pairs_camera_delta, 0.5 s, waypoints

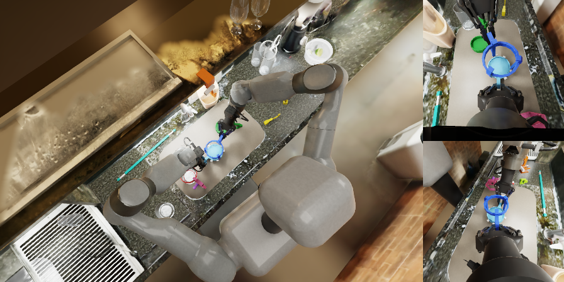R 50 -9 1245, -25 67 70, -86 -48 15, 12. L -35 99 1279, 29 6 96, 60 77 -23, 14. Camera 1272, 0 -29 -96

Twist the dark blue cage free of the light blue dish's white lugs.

R: position x=+17 y=-5 z=-7 rotation rx=-0.2 ry=+0.1 rz=+1.9 grip=-12 | L: position x=-5 y=+6 z=+3 rotation rx=-0.9 ry=-0.7 rz=+0.0 grip=-14
